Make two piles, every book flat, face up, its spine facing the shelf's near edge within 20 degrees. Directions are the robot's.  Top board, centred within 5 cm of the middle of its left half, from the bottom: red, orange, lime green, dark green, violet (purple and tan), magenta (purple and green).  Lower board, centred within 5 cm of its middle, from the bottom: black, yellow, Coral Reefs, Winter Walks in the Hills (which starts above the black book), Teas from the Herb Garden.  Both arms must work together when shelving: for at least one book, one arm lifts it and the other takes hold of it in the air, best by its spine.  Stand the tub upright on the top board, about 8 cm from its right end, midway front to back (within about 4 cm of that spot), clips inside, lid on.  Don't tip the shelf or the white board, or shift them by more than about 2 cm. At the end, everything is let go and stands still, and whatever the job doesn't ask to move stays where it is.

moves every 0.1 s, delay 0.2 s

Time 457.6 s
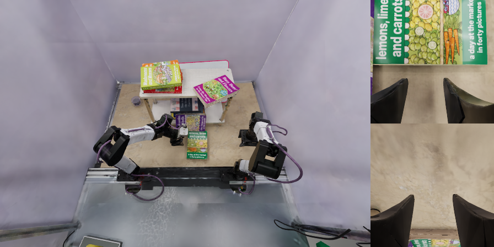C560 R591724344513599501494502400053 L501721345581559496495500400050

R499500494
R499499495
R500499496
R500499498
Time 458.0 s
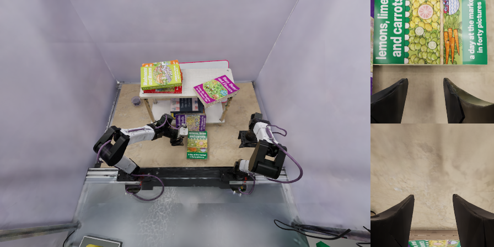C560 R590725343512599500494500400053 L501721345581559496495500400050

hold
hold
hold
hold
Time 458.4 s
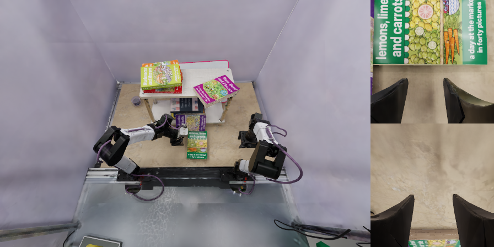C560 R590725342512599499494500400053 L501721345581559496495500400050

L499511500
L499521501
L499530501
L500532502
L502518504
L503505506504500498500
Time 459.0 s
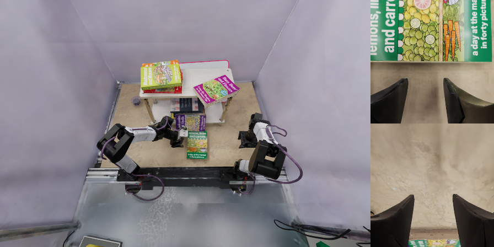C560 R590725342512599499494500400053 L500730344579560494495497400050

L503496507504500497500
L501497504
L510498501
L520498500
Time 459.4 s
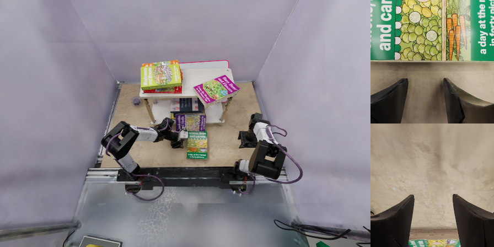C560 R590725342512599499494500400053 L501731345580559495495499400050

L528499499
L535497500
L538494503
L537495503500498501500
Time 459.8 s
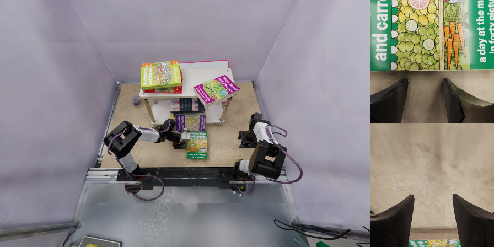C560 R590725342512599499494500400053 L505732344580559494493500400050

L539494503
L540494502
L539495502
L539494502
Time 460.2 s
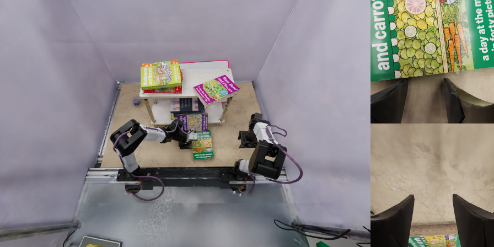C560 R590725342512599499494500400053 L515732343580560494493500400050

L539494502
L540494502
L539494501501498500500
L539494501
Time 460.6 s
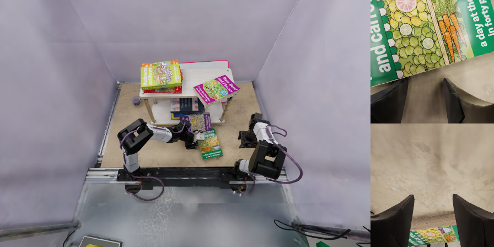C560 R590725342512599499494500400053 L526732343579561494493500400050

L537494501
L533494501
L528494502
L520494502
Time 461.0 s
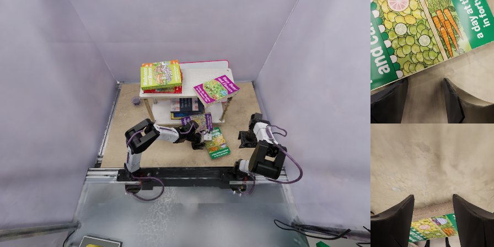C560 R590725342512599499494500400053 L534732343579561495493500400050

L518494501
L517494501
L518494500
L519494500500500500500
